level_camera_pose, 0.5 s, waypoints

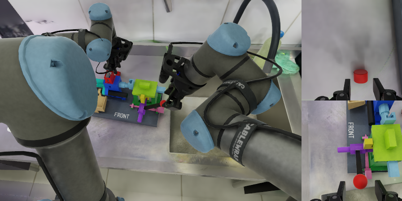R 32 568 316, -41 91 8, 19 0 98, 48. L -193 718 569, 0 100 -1, -33 -1 -94, 36. Camera 1020, -4 88 48, 100 4 0
R508642329459591508519500598048 L452680392500600499467499406036

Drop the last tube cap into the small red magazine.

L452687392500600499467499406036
